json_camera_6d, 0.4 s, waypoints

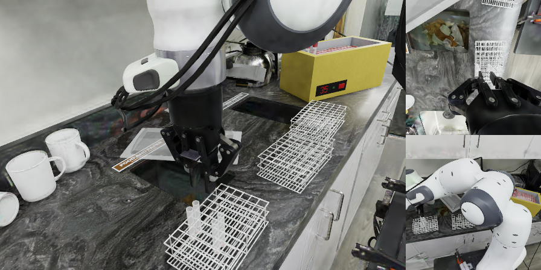R 0 75 448, 7 87 49, 81 24 -54, 27. Camera 414, -7 -87 -49
{"arm": {"position": [0.000, 0.075, 0.448], "rotation": [0.586, -0.434, 0.684, 0.807, 0.238, -0.541], "gripper": 0.027}}

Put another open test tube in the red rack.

{"arm": {"position": [-0.014, 0.096, 0.462], "rotation": [0.593, -0.433, 0.679, 0.803, 0.249, -0.542], "gripper": 0.027}}
